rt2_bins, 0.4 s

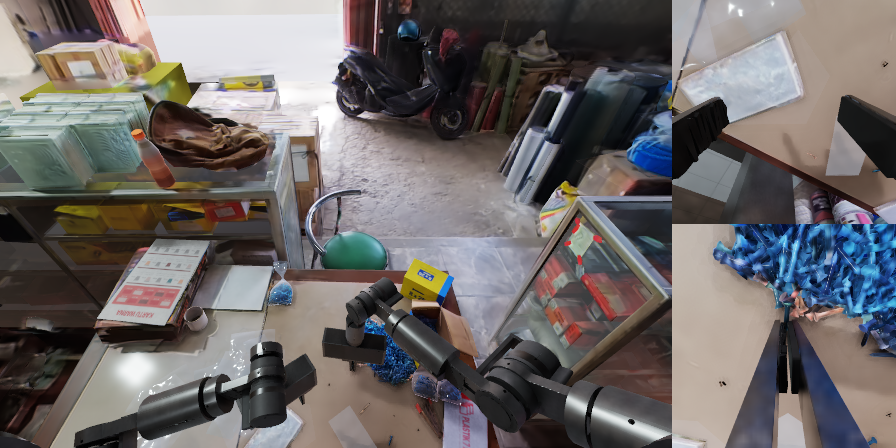R 461 -43 19, 1 0 -100, -15 -99 0, 2. L 316 127 110, 0 0 -100, 57 -82 0, 80. Base. Camera 58 0 965, 73 1 -68, 0 -100 -1

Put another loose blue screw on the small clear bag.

0 110 131 135 128 128 128 255 128 128 128 128 128 128 42 128 128 128
